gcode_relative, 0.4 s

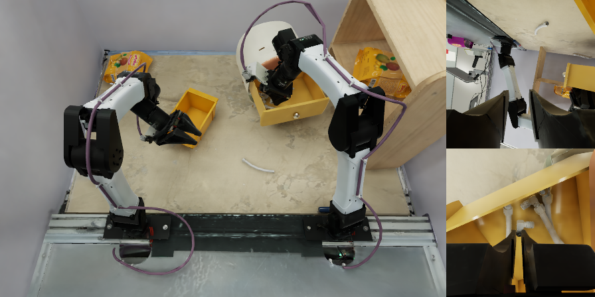R 401 -131 128, 8 35 -93, 99 -14 3, 8. L 233 130 166, -31 -69 -65, 95 -26 -18, 33. Camera -168 31 879, 46 1 -89, 1 -100 -1

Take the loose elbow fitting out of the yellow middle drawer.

T1 G91 G1 X-0.5 Y-1.0 Z6.8 A-0.5 B-0.1 C0.4 S0.0
